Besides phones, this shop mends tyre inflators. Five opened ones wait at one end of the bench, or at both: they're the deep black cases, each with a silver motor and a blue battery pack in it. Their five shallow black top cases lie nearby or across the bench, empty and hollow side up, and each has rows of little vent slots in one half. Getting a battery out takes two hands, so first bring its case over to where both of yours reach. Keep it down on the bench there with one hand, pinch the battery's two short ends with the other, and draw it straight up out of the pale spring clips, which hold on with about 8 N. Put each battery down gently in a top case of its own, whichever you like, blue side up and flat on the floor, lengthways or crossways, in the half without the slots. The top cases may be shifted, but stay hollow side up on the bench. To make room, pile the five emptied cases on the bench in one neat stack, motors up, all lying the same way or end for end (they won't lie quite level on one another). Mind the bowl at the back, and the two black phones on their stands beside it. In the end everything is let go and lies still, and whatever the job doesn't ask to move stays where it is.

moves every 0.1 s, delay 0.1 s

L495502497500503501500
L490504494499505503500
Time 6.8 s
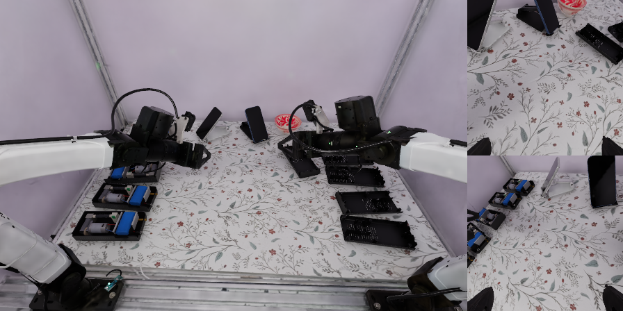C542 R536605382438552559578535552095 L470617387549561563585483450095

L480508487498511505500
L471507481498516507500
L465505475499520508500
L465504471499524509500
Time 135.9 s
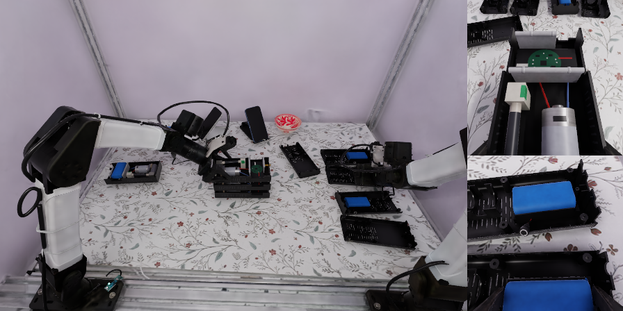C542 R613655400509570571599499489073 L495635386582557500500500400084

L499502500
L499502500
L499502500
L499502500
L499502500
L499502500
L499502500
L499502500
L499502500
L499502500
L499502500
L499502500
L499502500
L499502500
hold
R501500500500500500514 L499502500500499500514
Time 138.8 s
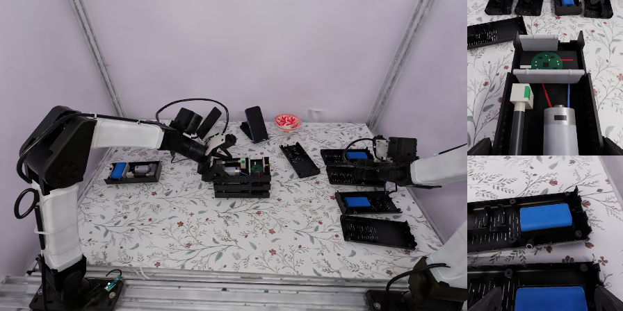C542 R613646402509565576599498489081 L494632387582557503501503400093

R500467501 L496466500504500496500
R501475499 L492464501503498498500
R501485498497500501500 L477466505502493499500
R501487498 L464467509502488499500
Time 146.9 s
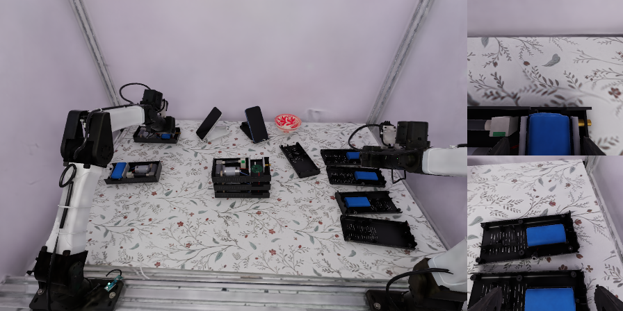C542 R613634402509564576599499490081 L424650462503574567600500496064

L502502499
hold
hold
hold
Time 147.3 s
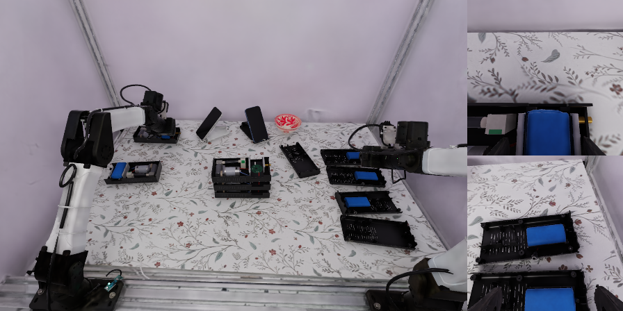C542 R613634402509564576599499490081 L424650462503574567600500495064

hold
L500501500500500500480
L500501500500500500480
L500501500500500500487
L499501499500500500494
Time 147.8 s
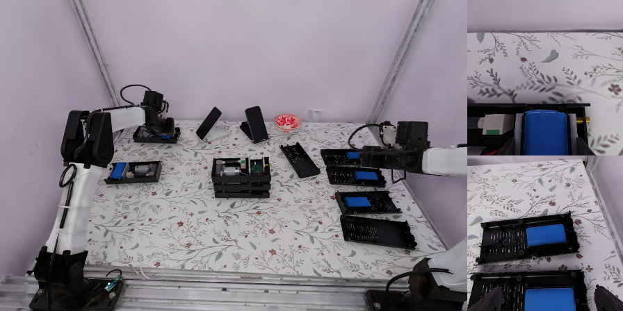C542 R613634402509564576599499490081 L424650462504574567600499495050

L499501500500500501494
L499501500500500501494
L499476505505499501504
L499452511510499501500
L501436500509500501500
L502421489509500501500
L502422489509500501500
L501424493510500500500
L500426504514499500500
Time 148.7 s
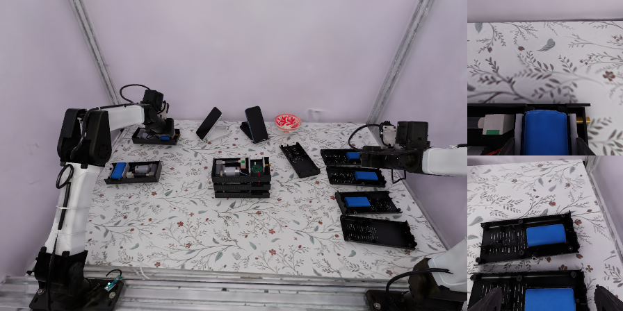C542 R613634402509564576599499490081 L426647457504577564600500494050

L500432494514499500500
L502436479512499500500
L503434475512499500500
L504426491516499499500
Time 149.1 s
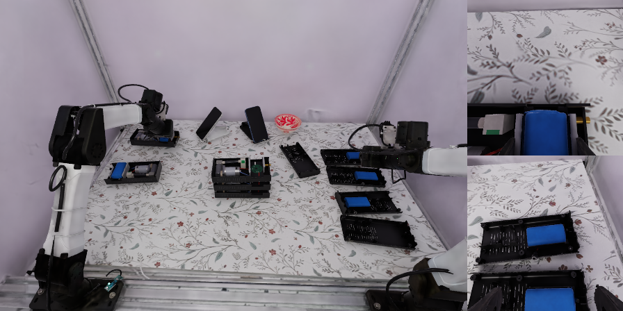C542 R613634402509564576599499490081 L426648450504580560600500493050

L503423509520498498500
L499430517519497498500
L499438501517497498500
L501441484515498498500
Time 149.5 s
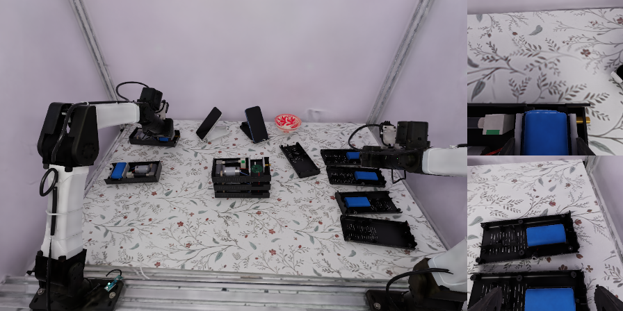C542 R613634402509564576599499490081 L428643447505578563600501491050

L504440473514498498500
L508432472516498498500
L507428491519498497500
L506432490519497497500
